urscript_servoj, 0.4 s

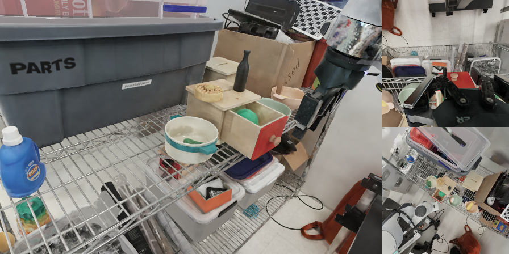R joints -18 20 6 -140 -4 167 -9, 505 -98 112, 13 0 -99, 0 100 0, 57. Camera 357 382 353, 61 -60 -51, -65 -75 10
servoj([-0.3181, 0.3524, 0.0999, -2.4443, -0.0637, 2.9216, -0.1627])
rq_move(88)

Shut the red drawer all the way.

servoj([-0.2928, 0.5465, 0.0671, -2.3576, -0.0871, 3.0374, -0.1658])
rq_move(232)
